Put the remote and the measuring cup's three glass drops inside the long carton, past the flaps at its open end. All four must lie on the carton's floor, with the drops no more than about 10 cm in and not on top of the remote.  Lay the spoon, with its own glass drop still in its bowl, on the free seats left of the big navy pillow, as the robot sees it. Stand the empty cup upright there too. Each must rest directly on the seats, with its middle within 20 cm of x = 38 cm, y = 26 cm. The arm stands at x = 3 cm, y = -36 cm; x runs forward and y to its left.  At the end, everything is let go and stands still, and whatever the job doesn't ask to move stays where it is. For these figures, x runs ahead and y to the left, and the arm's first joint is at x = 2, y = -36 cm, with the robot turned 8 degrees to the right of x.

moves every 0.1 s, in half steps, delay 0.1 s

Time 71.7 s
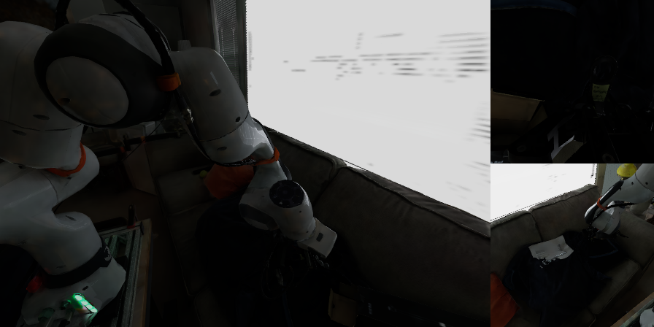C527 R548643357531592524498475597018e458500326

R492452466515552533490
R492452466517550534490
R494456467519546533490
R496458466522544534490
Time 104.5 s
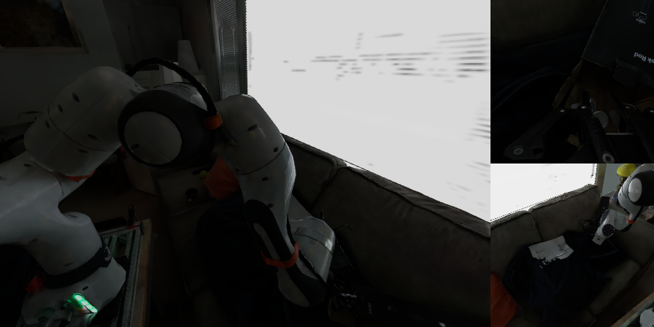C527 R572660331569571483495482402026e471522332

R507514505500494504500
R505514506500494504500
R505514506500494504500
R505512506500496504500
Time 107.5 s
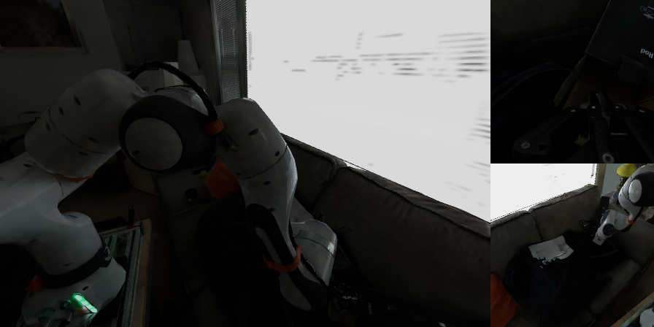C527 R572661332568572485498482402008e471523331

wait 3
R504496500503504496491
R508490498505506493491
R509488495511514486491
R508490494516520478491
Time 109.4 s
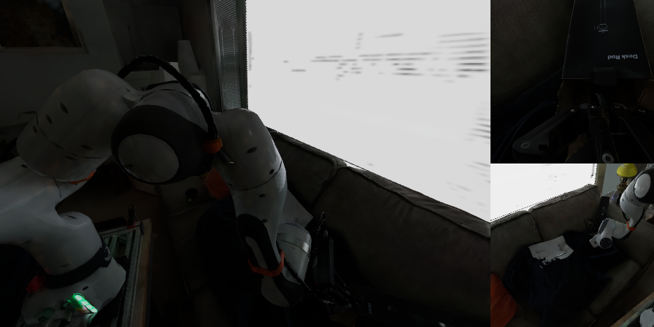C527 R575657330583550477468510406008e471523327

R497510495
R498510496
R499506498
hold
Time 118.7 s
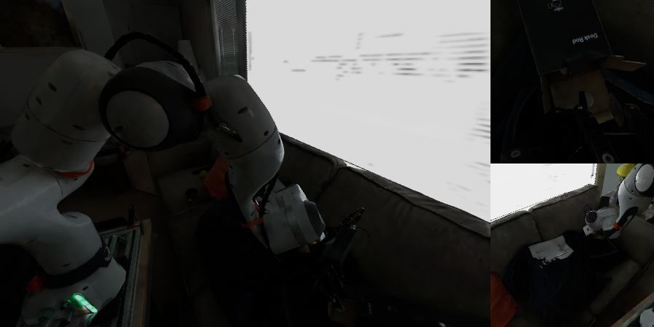C527 R564654328542581458430499428032e467514331

R518538504518506500500
R517536507513502500500
R515534508509500500500
R513532509509500500500
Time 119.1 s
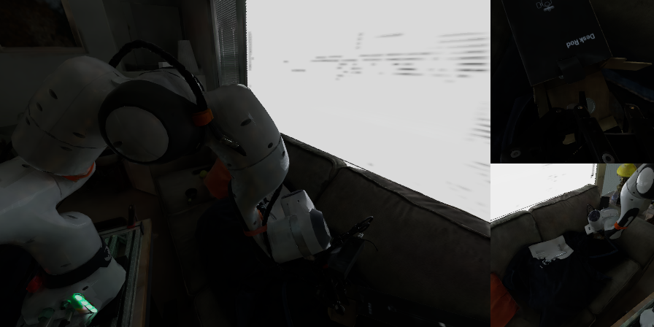C527 R565658328540583461428502431032e469517329

R513530509506498499500
R513530507506498499500
R512526505506498499500
R510520506506498499500
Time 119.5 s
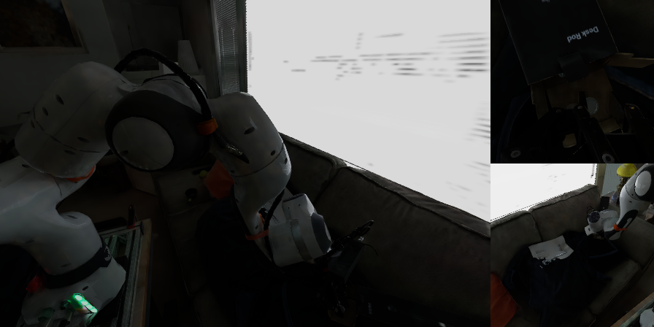C527 R565661328540583461428502431032e470520328

R510514506506498499500
R510510506506498499500
R510508506505498497500
R510508506506498499500
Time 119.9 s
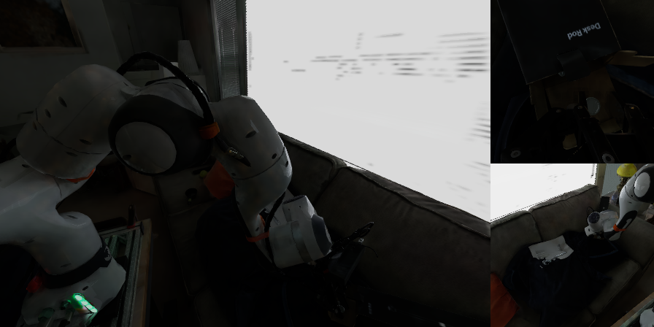C527 R566662328540583461428502431032e470521328

R507508505
R505506502
R504504503
hold
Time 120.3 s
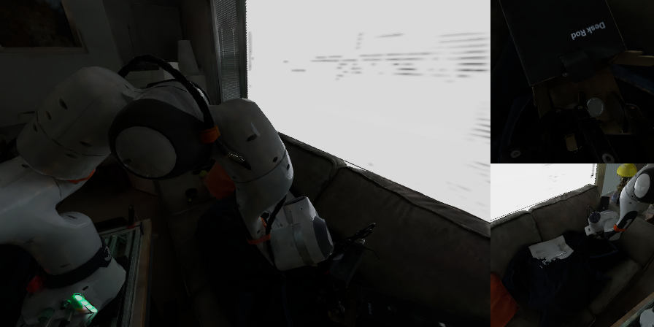C527 R567662328540584463428504431032e471522327

hold
hold
hold
hold
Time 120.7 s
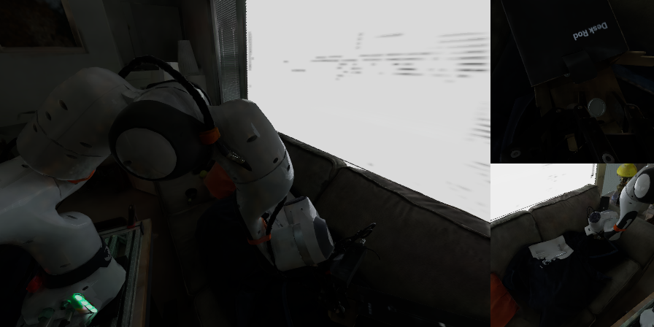C527 R567663329540584464428504431032e471522327

hold
R498502501499500498494
R498502501499500498494
R498502501500500500470
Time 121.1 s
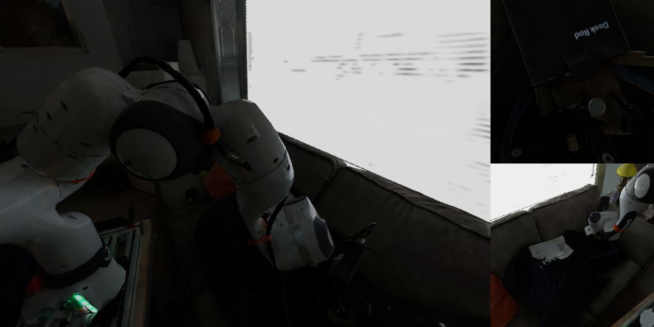C527 R567663329540584464429504430028e471522327

R498502501500502500474
R497502499502502499477
R497502499502502499480
R498502501502502499480
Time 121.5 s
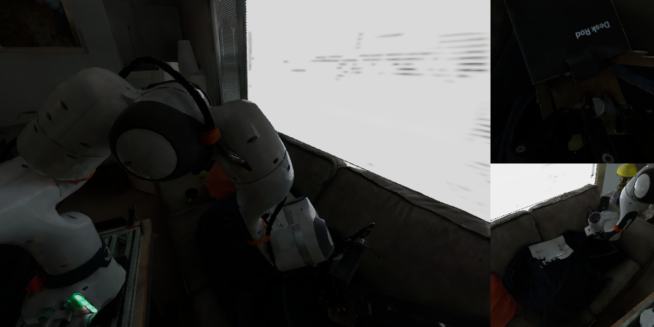C527 R567663329541584464429504430020e471522327

R498502501502502499480
hold
hold
hold
hold
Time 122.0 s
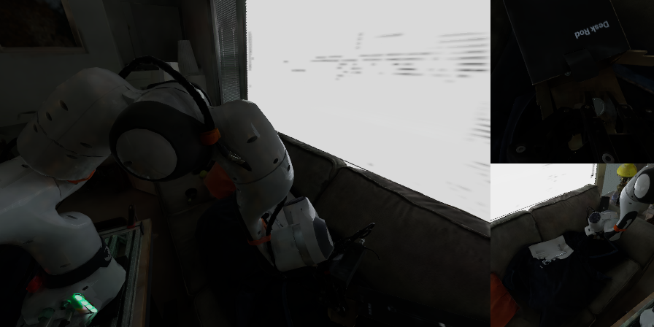C527 R567663329541584464428504430020e471522327

R502496495
R506492490497500499490
R510490488493494495490
R512490485486488489490
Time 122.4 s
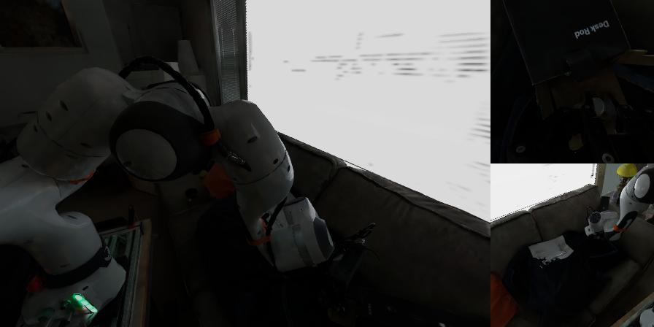C527 R567663329541584464429505430020e471522328

R514488484481482485490
R514488484478480482490
R512488485475480481490
R512488485475480481490
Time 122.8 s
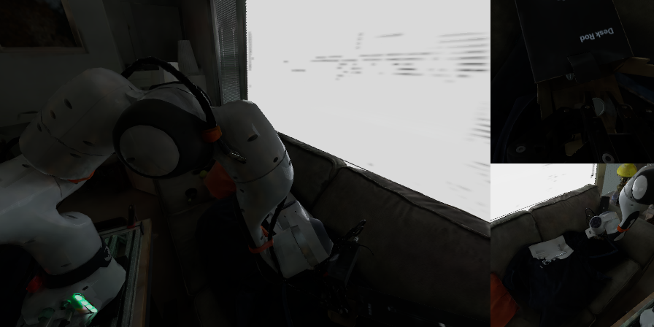C527 R569662328550578463436504423020e471522329

R511486483472480481490
R513486482471480479490
R514488479474484480490
R515492477477486481490
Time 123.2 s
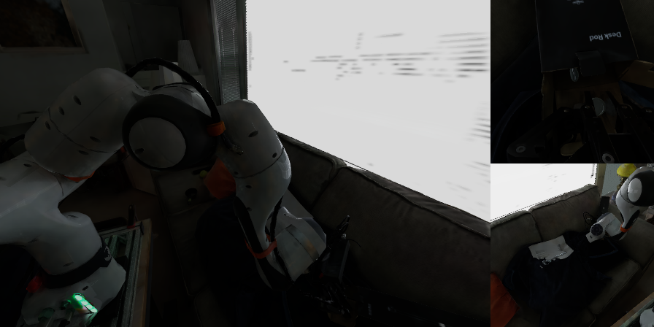C527 R570662327561570462446502416020e471523333

R513494478482492487490
R510494479487496491490
R508494480490500494490
R508494480490502494490
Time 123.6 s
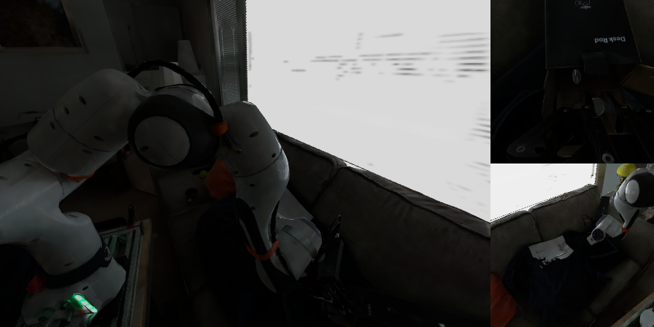C527 R571662327566565463451499413020e471523335

R506494481492502493490
R506494481493502495490
R506494481493502495490
R506494481491504496490
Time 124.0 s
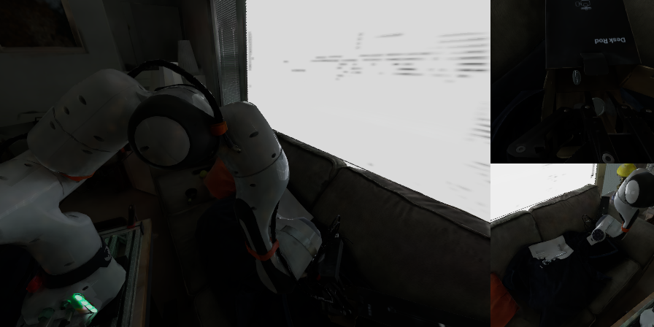C527 R571662327567564463452499412020e471523335

R506494481491504496490
R504486487491504496490
R504480494493504495490
R504480487493504495490
R506480481493504495490
R506480481493504495490
R506484481493504495490
R506490481493504495490
R506490481493504495490
R506490481493504495490
R506490481494504496490
R506490481492502497490
R506490481492502497490
R506490481492502497490
R506490481492502497490
R506490481492502497490
R502486490496502497490
R498484501500500500490
R500478500
R499472498
R502472495496502497490
R503474489491504496490
R503474485491504496490
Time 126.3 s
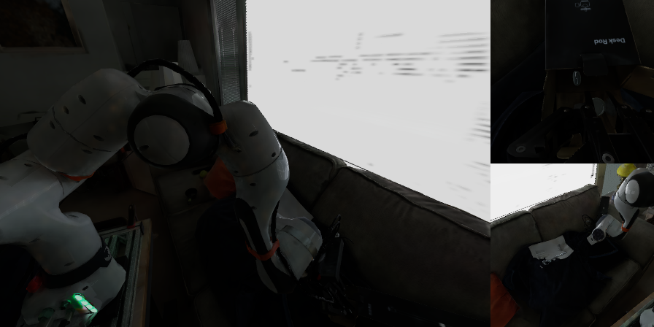C527 R571661327567564463452500412020e471523335

R505476479491504496490
R505482479491504496490
R506488481491504496490
R504490482491504496490
R504490482491504496490
R504490482491502496490
R505490484491502496490
R505490484492502497490
R503492487494502496490
R501494493
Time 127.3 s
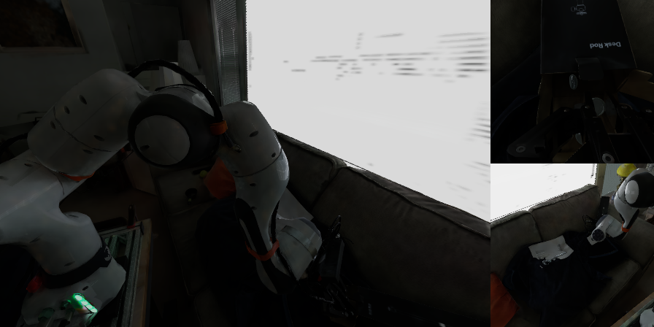C527 R572661325568563461451498413020e471523335

R501494497
R500496500
R498496501
R498496501
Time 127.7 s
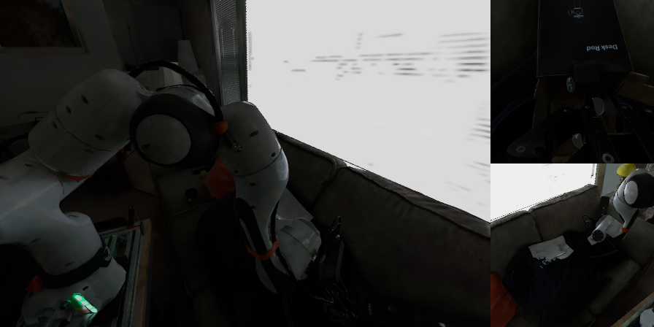C527 R572661324568561460451497413020e471523336

R498496501
R498496501
R498496501
hold
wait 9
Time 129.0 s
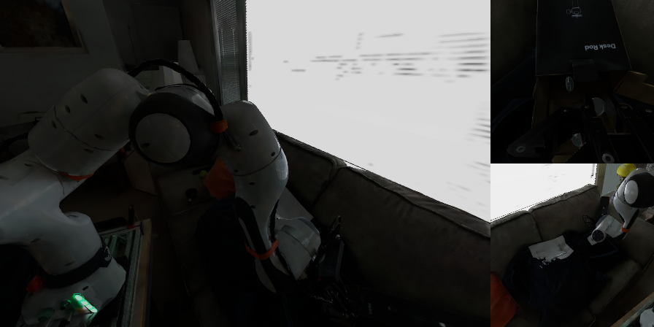C527 R571660324568561459450497413020e471523336

hold
R503498501500500500514
R503500501500500500506
R501500502500500500506
hold
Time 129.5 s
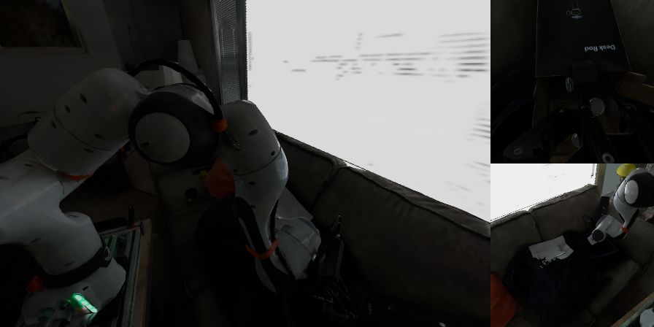C527 R571660324568561459450498413025e471523336

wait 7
R495496503
R489494505501502502500
R482490509
R477486512502502504500
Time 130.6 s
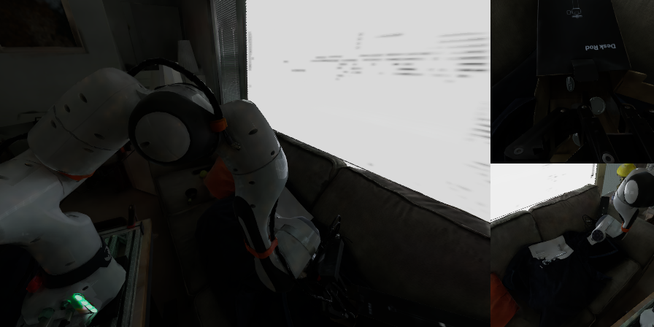C527 R571660325567562459450498414025e471522336

R479486511
R481492507
R484500504
R487510502499500503483
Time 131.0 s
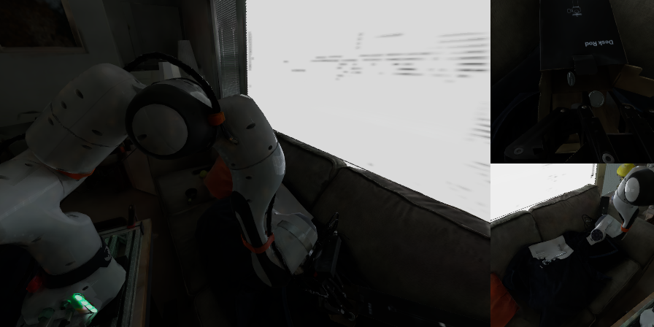C527 R569659326567563459449498414025e470520337

R491516500498500501483
R494516501500500500487
R498514501
R500512500
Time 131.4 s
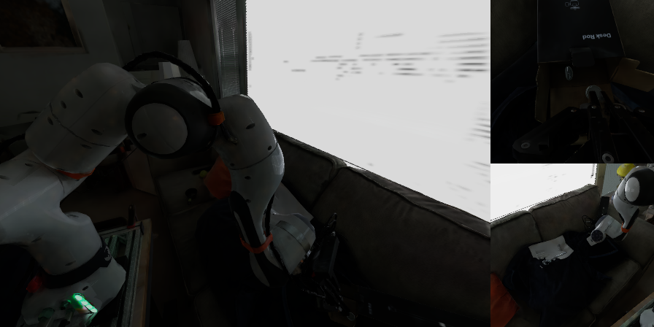C527 R567660327566563459449498414008e470520337

R503512501
R503510501
R503510501
R503510501
R503508501
R504506500
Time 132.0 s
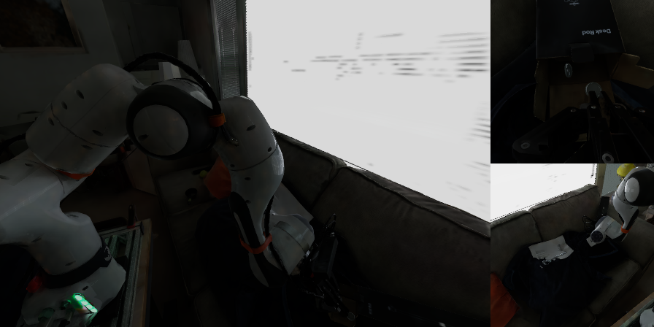C527 R566661327566563459449497414009e470521337

R506502499
R509500500
R507498501
R504500500
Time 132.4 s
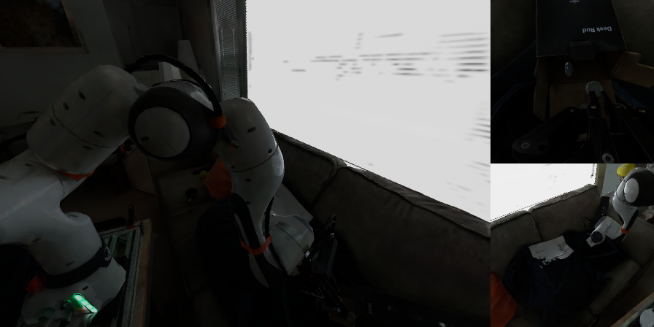C527 R567661327566563459449498414009e470521337

hold
hold
hold
hold
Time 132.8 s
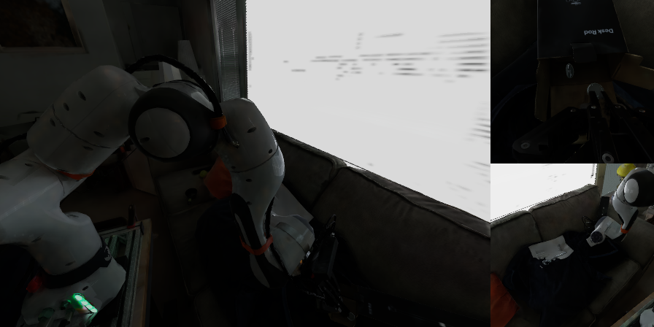C527 R567661327566563459449498414009e470521337

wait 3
R499504498
R499508494499500498500
R504508491
R511506490496502497500
R512504489495502496500
R513504486495502496500
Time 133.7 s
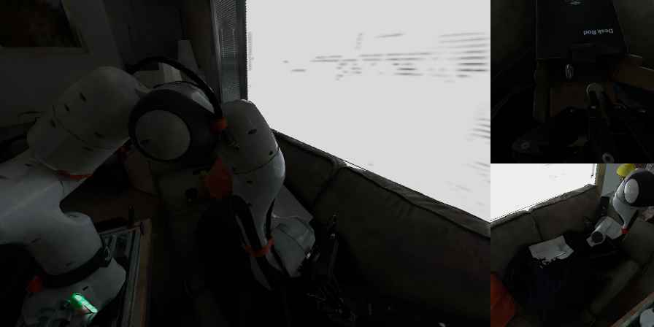C527 R568662326567562459449498414009e471522337

R513504486495500494500
R512504487495500496500
R513504486495500496500
R515502486495502496500
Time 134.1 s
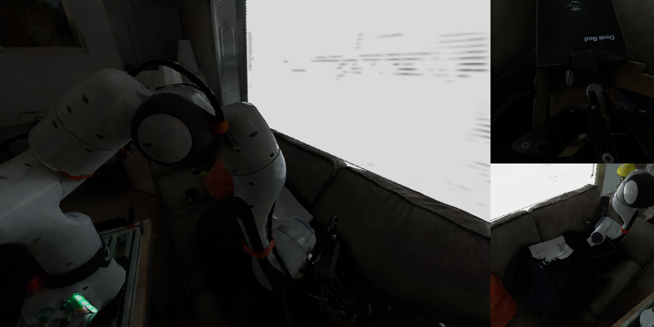C527 R570661325568560459450498414009e471523336

R514502484495502496500
R516500483
R516498483
R514498484
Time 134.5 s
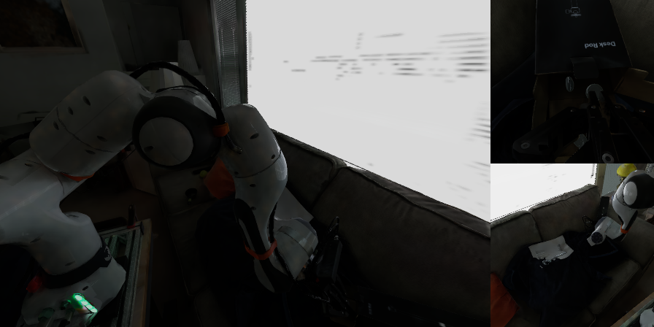C527 R572661324569559458449498414009e471524336

R515496486
R515496486
R516494487
R511496490
